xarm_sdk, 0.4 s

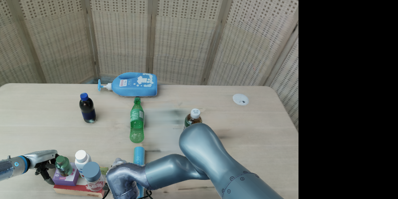R 321 114 27, -17 83 -53, 89 -9 -44, 38, tips -41 90 115, -60 124 132, -60 81 85, -71 68 75, -75 71 47. L 343 287 23, -38 -56 -73, 92 -14 -37, 41, tips -11 89 122, 4 125 139, 8 93 80, 28 73 79, 49 83 86. Camera -12 -20 827, 67 -1 -74, 1 -100 2
right.set_servo_cartesian([320.5, 113.6, 26.6, -140.2, -46.9, 52.8])
right.set_gripper_position(318)
right.move_thumb(-41.2, 89.7, 114.7)
right.move_index(-60.1, 124.3, 132.4)
right.move_middle(-59.8, 81.1, 84.9)
right.move_ring(-70.6, 68.2, 75.4)
right.move_little(-74.7, 71.2, 46.7)
left.set_servo_cartesian([343.0, 286.8, 22.9, -152.9, 34.6, 97.7])
left.set_gripper_position(351)
left.move_thumb(-10.8, 88.9, 121.6)
left.move_index(3.8, 125.4, 138.8)
left.move_middle(7.7, 93.0, 79.5)
left.move_ring(27.7, 73.0, 79.1)
left.move_little(49.5, 83.3, 85.5)

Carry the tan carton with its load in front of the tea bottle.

right.set_servo_cartesian([316.1, 129.5, 30.7, -138.5, -48.6, 52.6])
right.set_gripper_position(310)
left.set_servo_cartesian([343.3, 269.6, 27.3, -152.9, 36.8, 97.3])
left.set_gripper_position(334)
left.move_thumb(-10.8, 88.9, 121.7)
left.move_index(3.8, 125.5, 138.8)
